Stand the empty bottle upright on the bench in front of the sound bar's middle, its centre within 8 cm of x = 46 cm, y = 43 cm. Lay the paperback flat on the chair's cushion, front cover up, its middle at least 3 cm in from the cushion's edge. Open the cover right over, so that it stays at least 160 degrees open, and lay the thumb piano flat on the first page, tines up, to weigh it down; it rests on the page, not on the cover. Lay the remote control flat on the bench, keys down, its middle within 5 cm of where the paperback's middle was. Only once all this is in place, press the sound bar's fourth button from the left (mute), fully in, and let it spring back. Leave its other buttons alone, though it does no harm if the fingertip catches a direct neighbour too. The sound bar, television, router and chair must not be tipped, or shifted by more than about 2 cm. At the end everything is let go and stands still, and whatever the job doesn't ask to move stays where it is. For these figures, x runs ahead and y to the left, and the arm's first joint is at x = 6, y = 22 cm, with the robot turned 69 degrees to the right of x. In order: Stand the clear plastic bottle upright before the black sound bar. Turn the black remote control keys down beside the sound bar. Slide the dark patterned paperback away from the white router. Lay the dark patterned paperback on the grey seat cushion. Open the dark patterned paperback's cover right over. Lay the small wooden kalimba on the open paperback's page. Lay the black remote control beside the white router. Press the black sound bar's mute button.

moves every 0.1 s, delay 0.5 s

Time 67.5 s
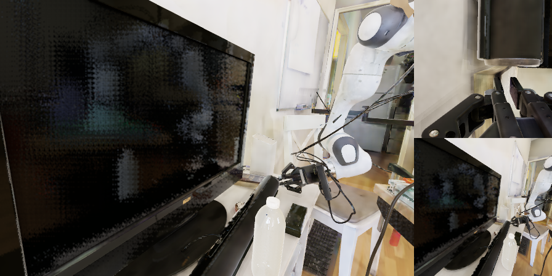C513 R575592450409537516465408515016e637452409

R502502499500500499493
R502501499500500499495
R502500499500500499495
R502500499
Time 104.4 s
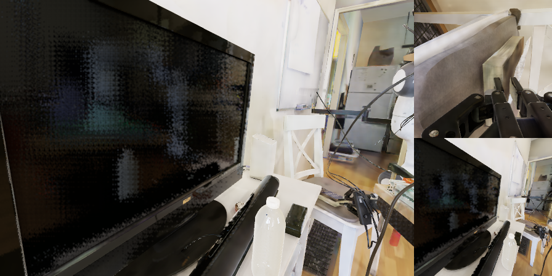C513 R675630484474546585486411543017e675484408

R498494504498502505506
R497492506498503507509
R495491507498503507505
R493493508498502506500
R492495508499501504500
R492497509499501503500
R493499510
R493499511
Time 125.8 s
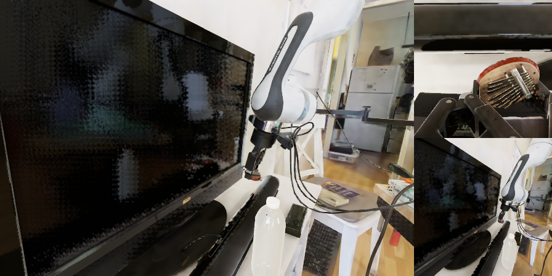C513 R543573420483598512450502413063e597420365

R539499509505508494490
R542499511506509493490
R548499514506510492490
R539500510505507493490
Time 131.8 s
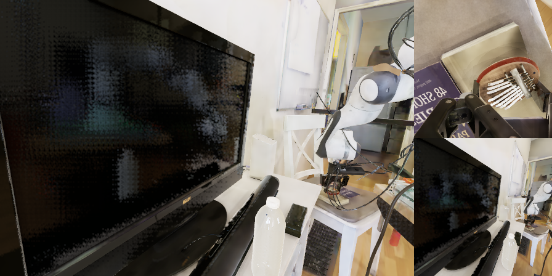C513 R673629503504600506400504502063e649490411

R509504499
R509503499
R510502499498502500525
R510501498498502500525
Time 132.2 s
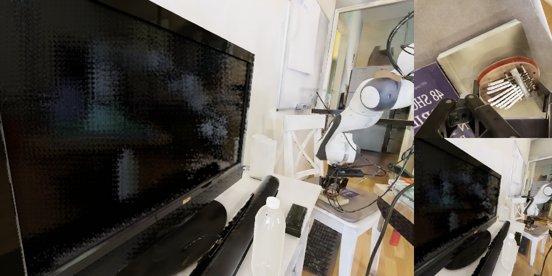C513 R673632503503600507400503502063e650493410

R510501497498502500525e512502499
R509501497498502501517
R507501498498501501509
R504500499
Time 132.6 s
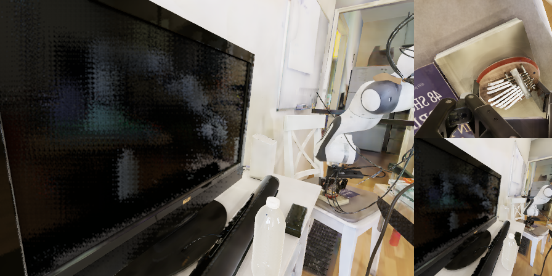C513 R673633504503600507400503502063e650495410

hold
R496500500
R495501500
R497501500
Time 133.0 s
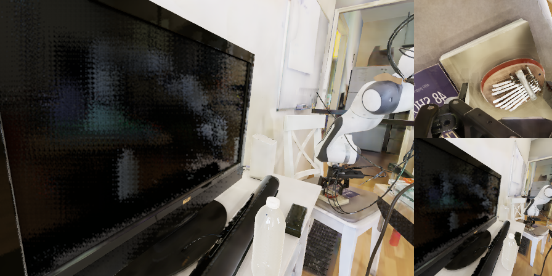C513 R676633503504600506400504503088e652496410

hold
hold
hold
hold
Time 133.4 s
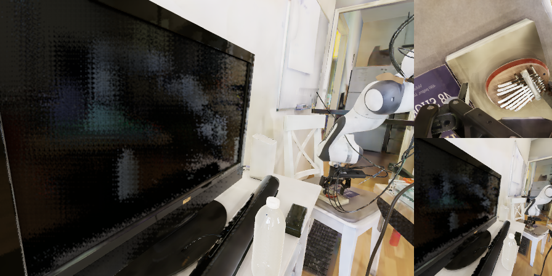C513 R676633503503600505400503503088e653496410

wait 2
R498482499
R495465498
R482449488501502499500
R469438475502503498500
R457434461502504497500
R463449459501503498500
R462449450501504498500
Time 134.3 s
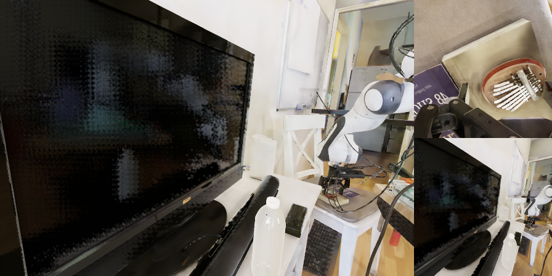C513 R675630505503600506400503503088e651490411

R464448446501505497500
R462443442502506496500e452417481
R472453451502505496500
R471451449502505496500
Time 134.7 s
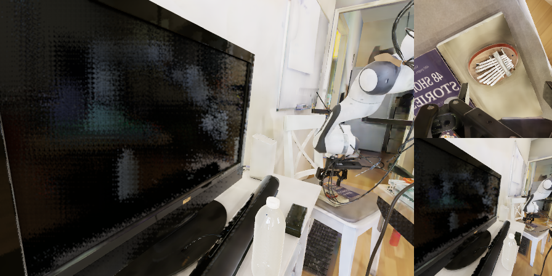C513 R665616502505599509400505504088e644475412

R470450446503506496500
R471455444504507496500
R471459443504507497500
R473464443504506497500
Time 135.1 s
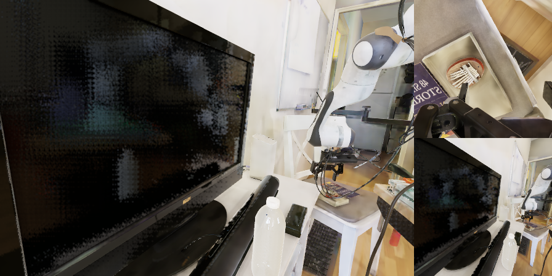C513 R653605493508599510401507508088e634458410

R485472453503505498500
R487476454503505498500
R487479453503506498500
R483480450504507498500
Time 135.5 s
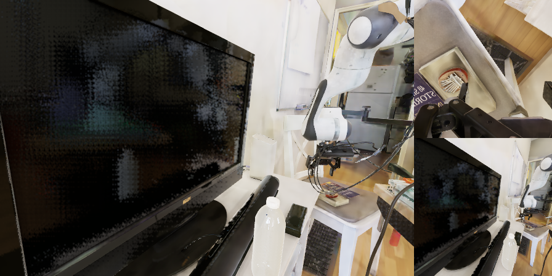C513 R642596483510599513401509513088e624447404

R487482457503505498500
R485483456503505498500
R485483455504506498500
R483483451505506498500
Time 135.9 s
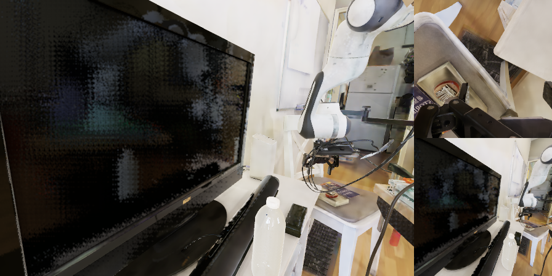C513 R634593473511598514402509517088e617440399

R488484458504505499500
R486484456504505499500
R485484454504506499500e483480474
R482484451504506499500
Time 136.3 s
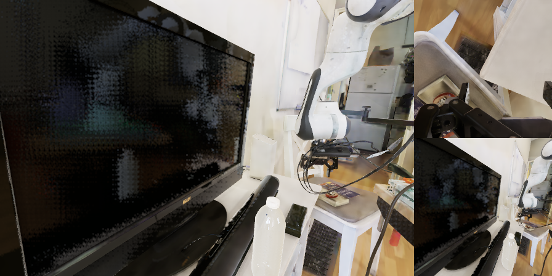C513 R627592464512598515403509522088e612437394

R487484458504504499500
R487484457504504499500
R488484455504505499500
R486483452504506498500
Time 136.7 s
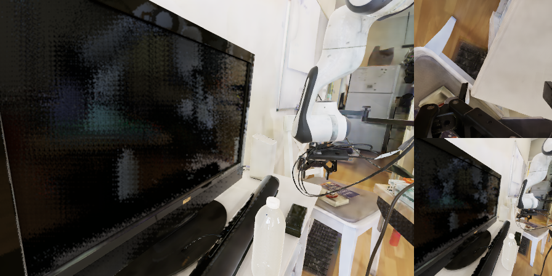C513 R621591456513598517404508526088e607435390

R491483460504505498500e485484472
R489483458504505498500
R490483458505505498500
R489483455505506498500
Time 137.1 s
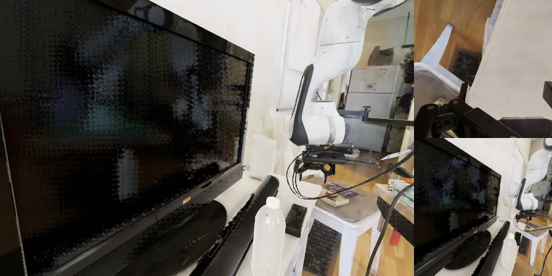C513 R612591445513597519405507531088e601433383

R495483462505504498500
R494483461505504498500
R493482459505505497500e481488456
R490482456505506498500e477489445
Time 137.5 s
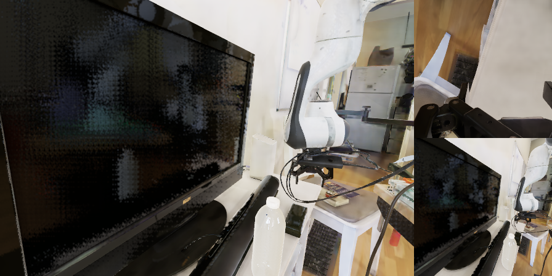C513 R604590436514597520407506535088e595432376

R496482464504505497500
R494485462503504497500
R495487463503503497500e483494443
R495489460504505497500e485497438
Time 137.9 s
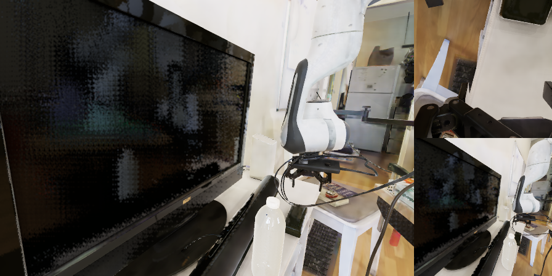C513 R597589426514596522408505540088e589431366

R503491468503505497500
R503491467503505497500
R501491467503505497500
R497491464503506497500
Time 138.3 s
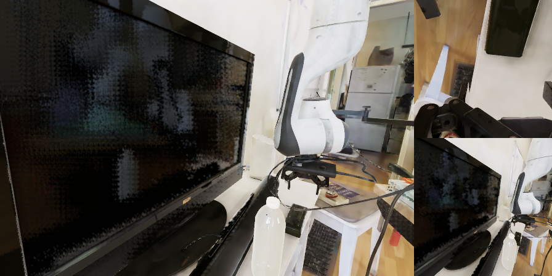C513 R589587417514596524410503543088e583431353

R502491472503504497500
R501493471503504497494
R502494473502504498494
R503494476502504498500
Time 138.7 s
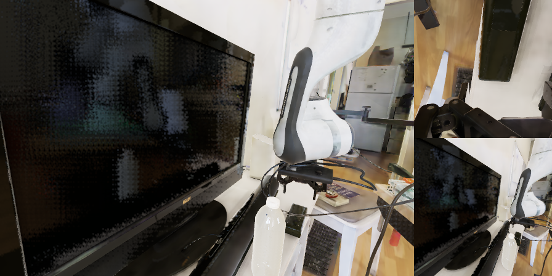C513 R581586406515596525412502547088e580432336

R503494479502503498500
R507494485502502498500
R509494489501502498500
R511494492501502498500
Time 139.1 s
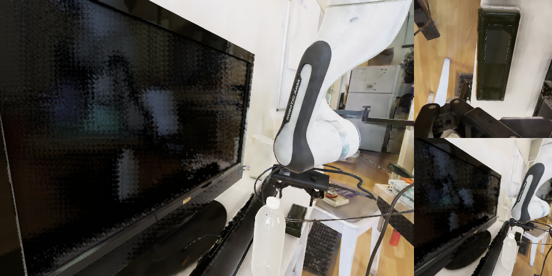C513 R574586397515595526413501549082e579433324

R511494494
R511494494
R510495494501502499500
R510495494
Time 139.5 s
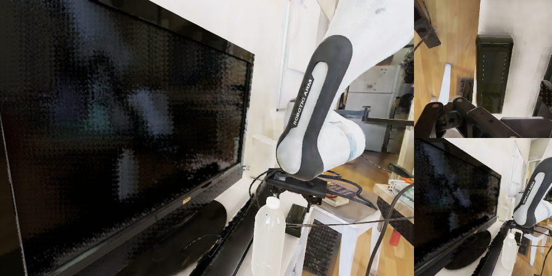C513 R570586390515595526414500551082e580434315

R510496495
R510496495
R511495498
R513495500
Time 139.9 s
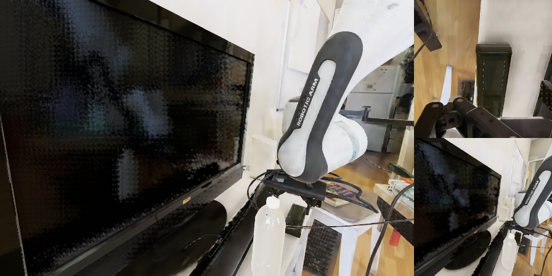C513 R568586387515596525414500551082e581434313

R515495502
R516495503
R516495503
R516495503
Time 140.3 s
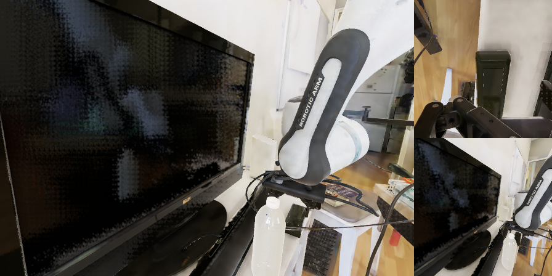C513 R567587385515596525414500552082e581434311

R515495502
R512496500
R508497498
R504498498
